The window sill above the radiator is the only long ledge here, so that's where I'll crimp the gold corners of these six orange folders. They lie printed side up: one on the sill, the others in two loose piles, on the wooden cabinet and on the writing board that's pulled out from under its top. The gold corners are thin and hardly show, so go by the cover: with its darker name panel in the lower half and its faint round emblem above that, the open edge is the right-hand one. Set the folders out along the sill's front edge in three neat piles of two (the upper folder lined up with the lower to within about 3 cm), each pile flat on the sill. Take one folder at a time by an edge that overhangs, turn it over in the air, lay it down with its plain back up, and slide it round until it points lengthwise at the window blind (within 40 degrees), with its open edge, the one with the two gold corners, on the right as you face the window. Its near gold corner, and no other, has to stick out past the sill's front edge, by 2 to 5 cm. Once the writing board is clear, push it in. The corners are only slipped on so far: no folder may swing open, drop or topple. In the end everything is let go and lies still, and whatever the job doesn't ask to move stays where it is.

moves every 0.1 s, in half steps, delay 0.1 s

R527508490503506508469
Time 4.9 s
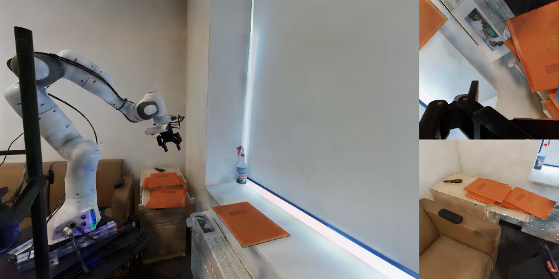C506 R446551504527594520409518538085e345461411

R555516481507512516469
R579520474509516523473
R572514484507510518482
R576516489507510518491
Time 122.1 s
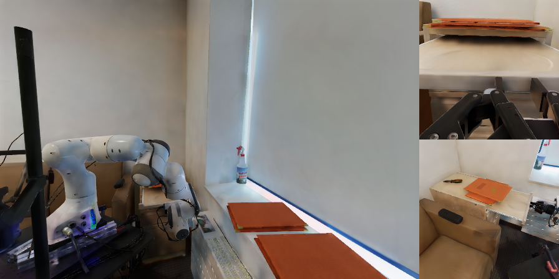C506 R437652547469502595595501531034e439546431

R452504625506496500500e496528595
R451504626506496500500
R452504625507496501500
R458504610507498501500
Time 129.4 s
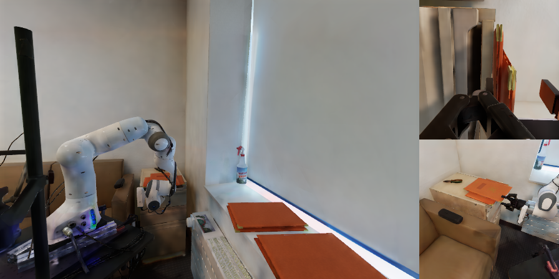C506 R386634582465501593500400501055e426523478

R496510518
R494508517
R496506513
R499504507
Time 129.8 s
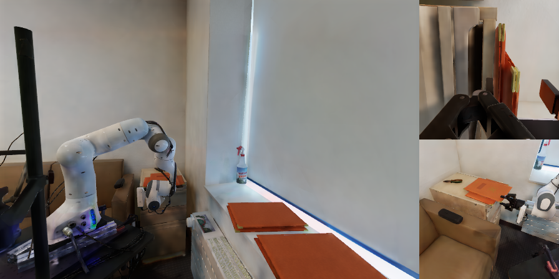C506 R386635584465500594500400500055e426524478

hold
hold
R500496497
R499496496
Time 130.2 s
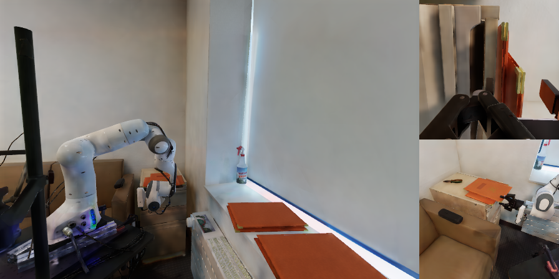C506 R386636585465500594501400500055e426526479

R499496496
R499496496
R499496496
R499496496
R499496496
R500496497
R500496497
R500496497
R500496497
R500496497
R500498497
hold
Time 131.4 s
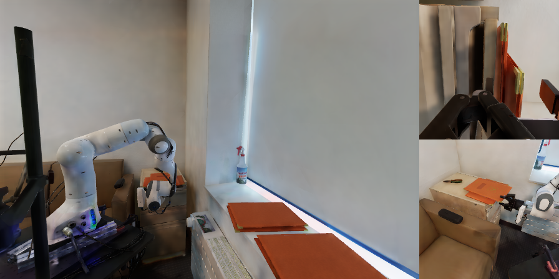C506 R386636585464500593500400500055e426526479

hold
hold
hold
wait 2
R501500499500500500460
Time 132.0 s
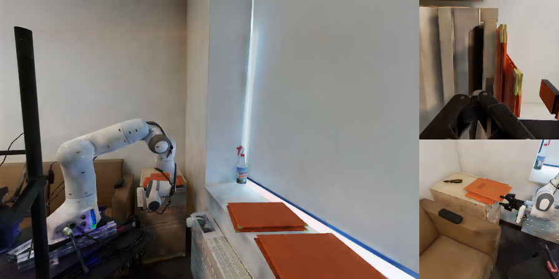C506 R385636585464500593501400500055e426525479

R501500499500500500460
R501500499500500500460
R501500499500500500460
R500500500500500500467
